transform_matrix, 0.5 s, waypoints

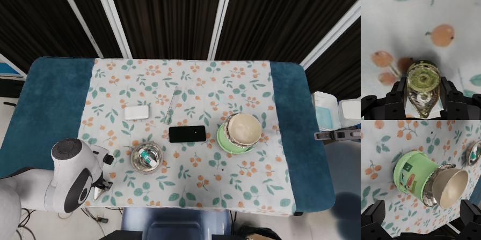R 442 -433 253, 10 70 -70, -28 70 66, 85. L 275 307 28, -23 7 -97, -30 -96 0, 35. Camera 251 -2 828, 36 1 -93, 4 -100 1
right matrix: -0.954 -0.280 0.105 0.442 -0.128 0.701 0.702 -0.433 -0.270 0.656 -0.705 0.253; gripper: 0.085
left matrix: 0.926 -0.296 -0.234 0.275 -0.287 -0.955 0.072 0.307 -0.245 0.000 -0.969 0.028; gripper: 0.035

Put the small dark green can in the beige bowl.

right matrix: -0.954 -0.280 0.105 0.442 -0.128 0.699 0.703 -0.433 -0.270 0.657 -0.703 0.253
left matrix: 0.964 -0.156 -0.215 0.320 -0.154 -0.988 0.028 0.188 -0.216 0.006 -0.976 0.217; gripper: 0.000
